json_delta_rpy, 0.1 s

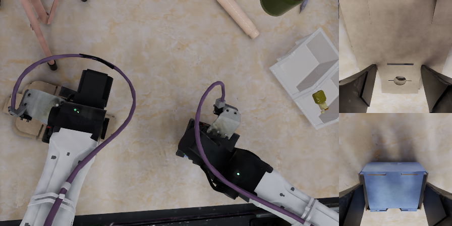R 248 -45 19, 34 -13 -93, -32 -95 2, 80. L 311 249 24, 7 28 -96, 95 -31 -2, 71. Camera 302 199 703, 5 -24 -97, -1 -97 24

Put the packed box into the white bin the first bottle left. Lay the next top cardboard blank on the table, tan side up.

{"right": {"grip": 0.69}, "left": {"grip": 0.78}}
